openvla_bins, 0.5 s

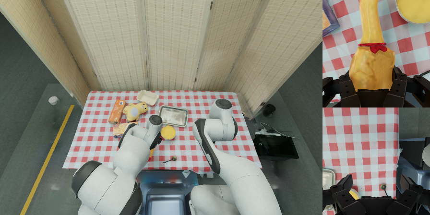R 274 175 967, 2 59 81, -3 81 -58, 85. L -74 236 1121, -14 53 84, 95 30 -3, 54. Camera 1198, 0 -56 -83

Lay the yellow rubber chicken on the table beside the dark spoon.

128 128 128 128 128 128 255 140 141 131 110 169 184 42
